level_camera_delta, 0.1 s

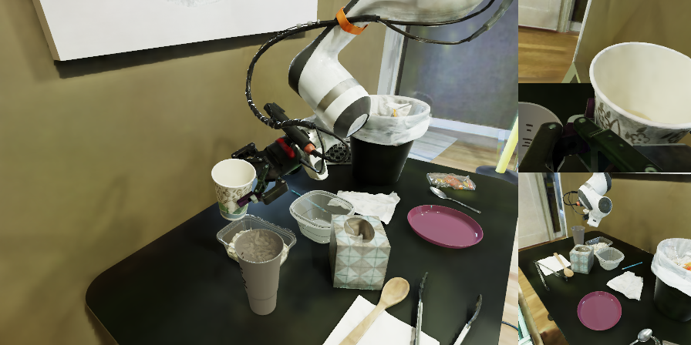R -77 329 538, -85 37 -37, -49 -32 81, 80. Camera 581, -2 47 88, 100 5 0

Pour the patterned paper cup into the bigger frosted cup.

R522488480535499519499
